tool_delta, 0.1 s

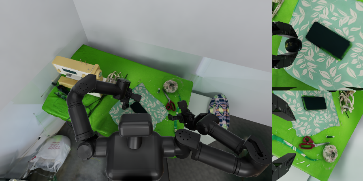R 263 1132 446, -21 82 53, 93 1 36, 99. L -114 1199 540, -8 100 3, -35 0 -94, 46. Camera 1275, -2 87 49, 100 2 0

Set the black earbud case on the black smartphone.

R500499500500500500501 L535493497500501500489
